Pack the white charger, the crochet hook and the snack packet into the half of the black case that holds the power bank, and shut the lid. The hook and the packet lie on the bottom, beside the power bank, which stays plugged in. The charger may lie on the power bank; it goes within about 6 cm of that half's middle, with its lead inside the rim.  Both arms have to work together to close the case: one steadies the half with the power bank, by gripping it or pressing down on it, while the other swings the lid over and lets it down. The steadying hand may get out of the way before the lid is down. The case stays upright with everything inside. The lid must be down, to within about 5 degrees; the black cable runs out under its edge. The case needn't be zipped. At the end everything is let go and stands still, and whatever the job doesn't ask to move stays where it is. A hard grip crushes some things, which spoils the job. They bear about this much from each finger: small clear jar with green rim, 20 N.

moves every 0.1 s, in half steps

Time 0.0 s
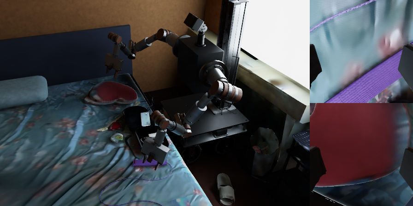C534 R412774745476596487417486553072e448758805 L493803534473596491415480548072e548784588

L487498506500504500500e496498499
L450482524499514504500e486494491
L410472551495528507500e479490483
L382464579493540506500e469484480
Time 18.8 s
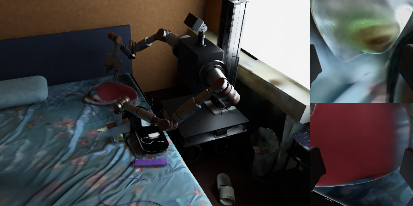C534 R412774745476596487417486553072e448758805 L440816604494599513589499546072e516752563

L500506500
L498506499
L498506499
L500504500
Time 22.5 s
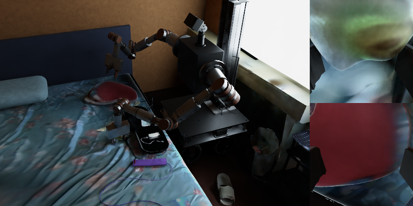C534 R412774745476596487417486553072e448758805 L440820605495599513589499546066e516752565

hold
hold
L501460498
L500418500
L499408513
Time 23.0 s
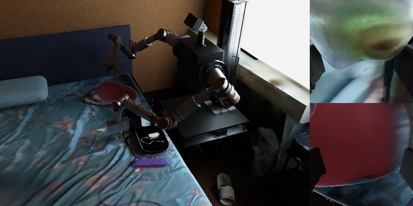C534 R412774745476596487417486553072e448758805 L440809605495599512589499546066e514749564

L505414526
L515428551502496501500
L522438571502494501500
L515468544
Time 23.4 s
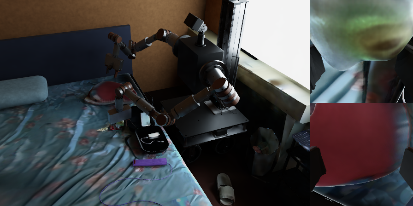C534 R412774745476596487417486553072e448758805 L443795616494599513588498548066e512746567

L504492512
hold
hold
hold
L514512563501516498500e497500537
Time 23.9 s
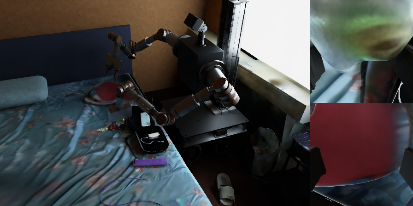C534 R412774745476596487417486553072e448758805 L444795618495599513588498547066e512745571

L558534697499552497500e493502615
L602540789500576500500e499498671
L596520738501562503500e508492642
L548504604499528502500e507494565
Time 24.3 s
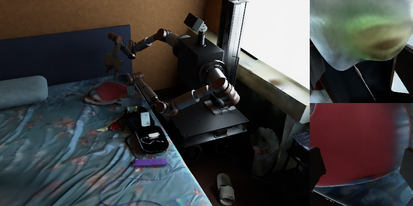C534 R412774745476596487417486553072e448758805 L461800663500599515600499507066e512745595

L509500521
hold
hold
hold
L500524500e506512502
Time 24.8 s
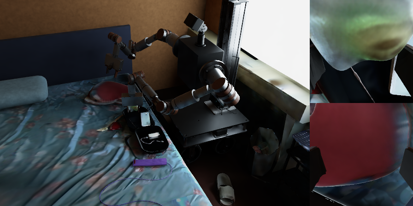C534 R412774745476596487417486553072e448758805 L461801664500599514600499506066e513745597

L500568500e517534506
L503578499e521538508
L504542500e511520504
L504510501
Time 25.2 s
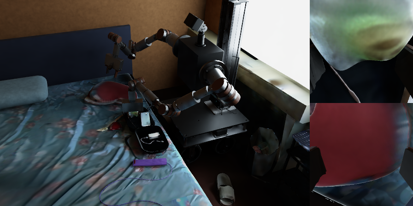C534 R412774745476596487417486553072e448758805 L461813664501599514600498506066e515750598

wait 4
L500502500
L498504499
L498504499
L500504500
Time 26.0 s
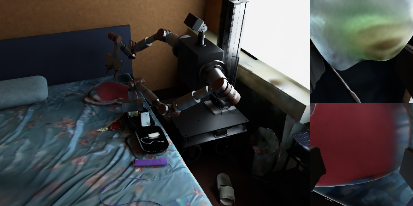C534 R412774745476596487417486553072e448758805 L461813664500599514600499506066e515750598

L500506500
L500506500
L500506500
L500504500503498499500
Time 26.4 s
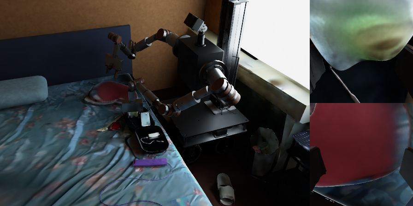C534 R412774745476596487417486553072e448758805 L461814664500599514600499506066e516750598

L500504500
L500506500
L500506500
L500504500
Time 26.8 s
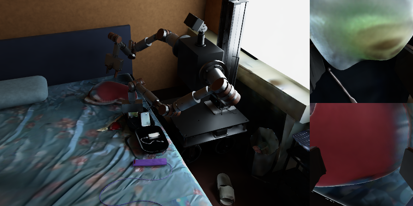C534 R412774745476596487417486553072e448758805 L461814664500599515600499506066e516751598

hold
hold
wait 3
L500500500500500500507
L500500500500500500507
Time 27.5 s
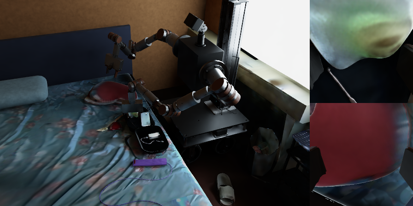C534 R412774745476596487417486553072e448758805 L461815664501599515600499506070e516751598

hold
hold
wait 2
L499488497
L500476494
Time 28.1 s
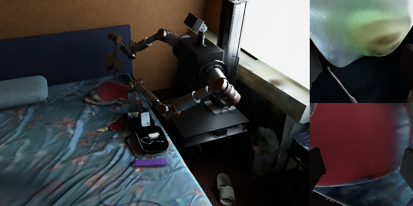C534 R412774745476596487417486553072e448758805 L461814663501599515600498506071e516751597

L505454491500498500500
L509436488500494500500
L519440473501484498500
L528452459501474496500
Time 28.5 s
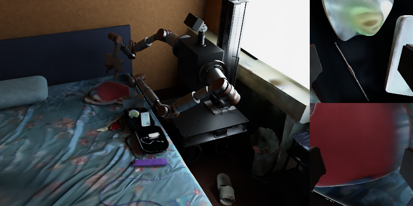C534 R412774745476596487417486553072e448758805 L464801659500599515599498515071e515750592

L533458453501472496500
L536460451500472496500e503514448
L536460451500472496500e500508449
L534458449499474497500
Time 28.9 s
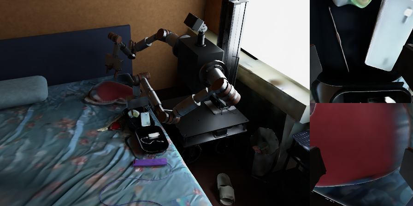C534 R412774745476596487417486553072e448758805 L471792649500599515593494536071e516754584

L520474471500446494500
L505494493502418488500
L503500503503414486500
L501500503501414487500e505506508
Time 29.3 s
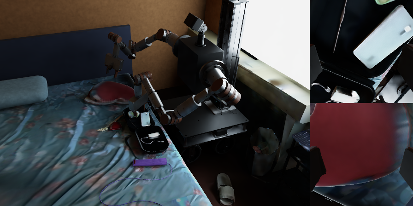C534 R412774745476596487417486553072e448758805 L472791646500599516556487582071e519758586

L501500503501412487500e500500500
L498500499501412487500
L500500500501412487500
L503500503501412485500
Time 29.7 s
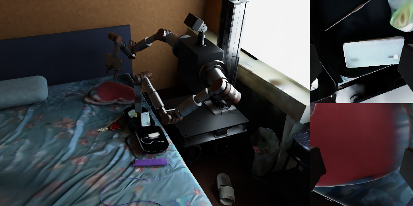C534 R412774745476596487417486553072e448758805 L472790645499599515491485598071e520760588

L503500503503452493500e500498496
L501500503503490499500e491490479
L498500495
hold
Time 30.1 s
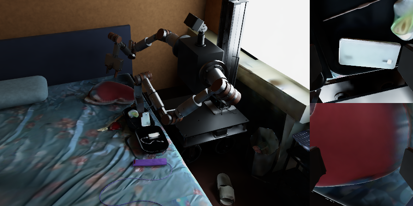C534 R412774745476596487417486553072e448758805 L472791645500599516478484596072e520761587

hold
L506506485498498499500e502506490
L524520447492490499500e514522458
L550534408487482499500e527540425
L574542383485480499500e540548402
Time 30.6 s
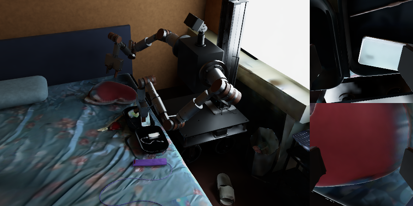C534 R412774745476596487417486553072e448758805 L479795631498599510468490594072e524765578

L587542377484482496500e548544396
L580534396484484496500e544534412
L555520433490490498500e530520443
L523508472e513508477
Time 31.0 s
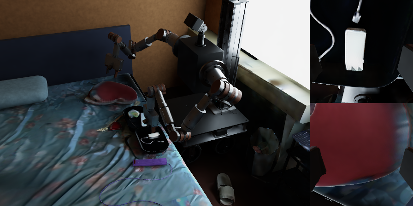C534 R412774745476596487417486553072e448758805 L492800613499600501459499591072e531771562

L505502493
hold
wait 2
L506520500500504500500e511512498
L519554501500512500500e536532495
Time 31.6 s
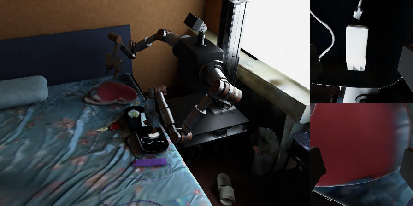C534 R412774745476596487417486553072e448758805 L494804613499600502462498592072e533773561

L526560499500514500500e543536495
L518532498501506498500e525520497
L504508500
hold
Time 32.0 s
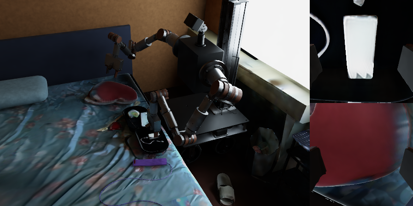C534 R412774745476596487417486553072e448758805 L497810613500600502466499594072e538778561

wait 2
L498512499e506504500
L496530499e515512501
L496534499e516514502
L498520499e510508502
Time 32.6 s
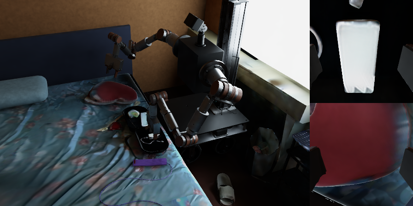C534 R412774745476596487417486553072e448758805 L496815613500600502466498594072e540779561

L501506498
hold
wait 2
L500500500500500500495
L500500500500500500495
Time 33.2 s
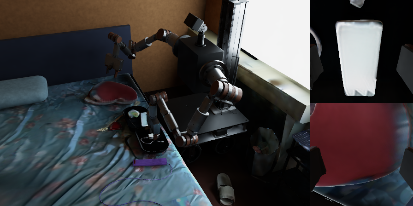C534 R412774745476596487417486553072e448758805 L496815613500600502466499594069e541779561

L500500500500500500490
L500500500500500500490
L500500500500500500490
L500500500500500500490
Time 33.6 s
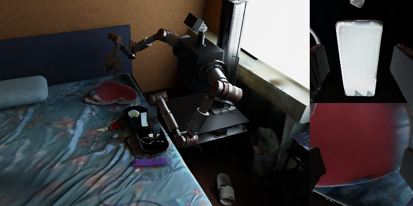C534 R412774745476596487417486553072e448758805 L496815613500600502466499594055e541779561

L500498500500500500490
L500500500500500500490
L500500500500500500490
L500500500500500500490
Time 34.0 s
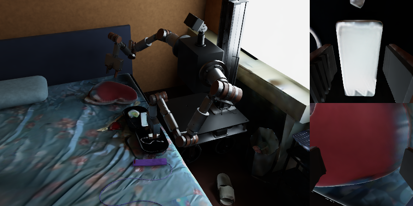C534 R412774745476596487417486553072e448758805 L496815613500600502466499594041e541779561

L500500500500500500490
L500500500500500500490
L500500500500500500490
L500500500500500500490
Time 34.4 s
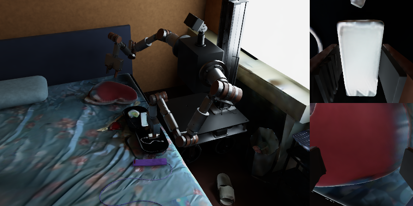C534 R412774745476596487417486553072e448758805 L496815613500600502466499594033e541779561

L500500500500500500495
L500500500500500500495
L500462500500500500495
L500426500500500500505
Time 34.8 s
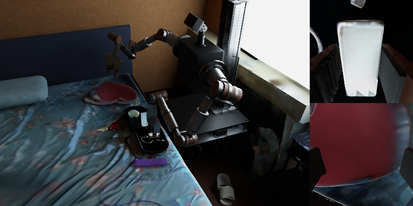C534 R412774745476596487417486553072e448758805 L496810612501600501466500594033e539778563

L488420521
L479428537499498502500
L473438554499496502500
L470444563502496501500e440444539
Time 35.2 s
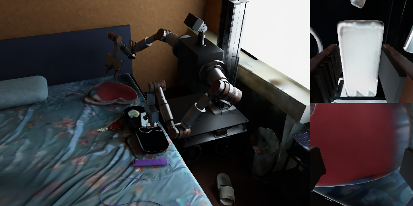C534 R412774745476596487417486553072e448758805 L492796621500600501464499593033e530772571

L481468540e461458513
L491490507
hold
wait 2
L496500509e495496507
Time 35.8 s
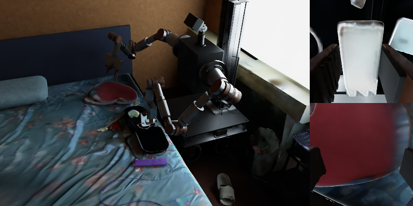C534 R412774745476596487417486553072e448758805 L491793624500600502463498593033e525767573

L481504538505502498500e487486518
L465506570510504497500e476476534
L454506594511504498500e470464546
L449506605512504496500e467456554
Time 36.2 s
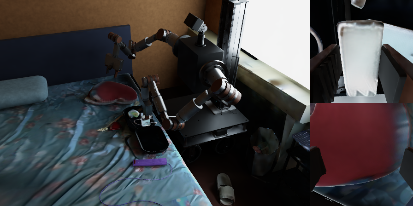C534 R412774745476596487417486553072e448758805 L482795640502600509465492593033e521762580

L449506605512504496500e471454555
L454504592511502498500e475458550
L464502572509502499500e483466539
L479498545506500500500e489478524
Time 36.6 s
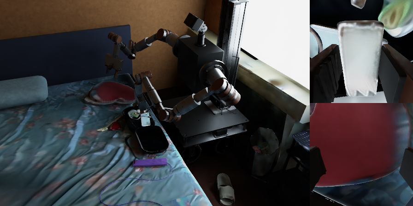C534 R412774745476596487417486553072e448758805 L474796658504599517467486593033e516754589

L494498517e497492507
hold
hold
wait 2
L498518499e506508502
